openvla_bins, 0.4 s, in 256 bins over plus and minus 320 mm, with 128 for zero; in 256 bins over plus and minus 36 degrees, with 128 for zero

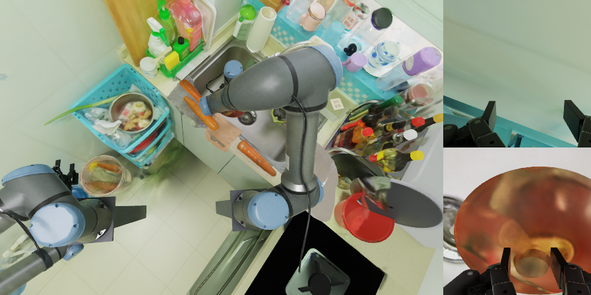R 53 -262 1174, 2 19 98, -82 -56 12, 43. L -753 74 1044, -13 -93 34, -22 -30 -93, 71. Camera 1748, 14 -25 -96

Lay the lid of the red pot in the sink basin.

128 128 129 128 128 128 5 128 128 128 128 128 128 205
